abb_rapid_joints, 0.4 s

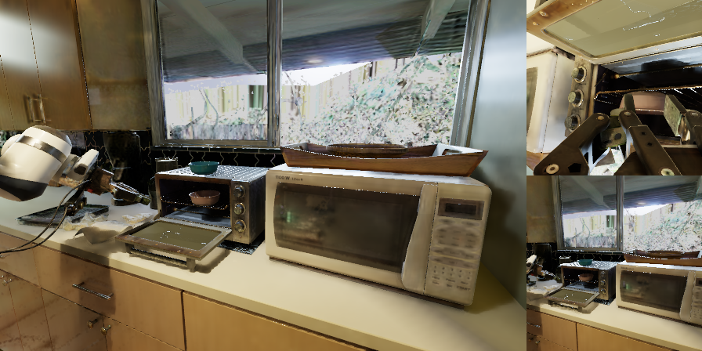R joints 1 -6 27 -133 -77 131 112, 575 144 197, 69 -48 -54, 53 84 -7, 35. Camera 128 -546 411, 86 48 -18, 49 -87 0
MoveAbsJ [0.6,-5.8,27.4,-133.2,-76.5,130.7,112.0], vmax, fine, tool0;
g_MoveTo 34.8;

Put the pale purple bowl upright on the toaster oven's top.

MoveAbsJ [-3.4,-3.5,23.1,-130.1,-82.5,138.0,115.5], vmax, fine, tool0;
g_MoveTo 34.2;
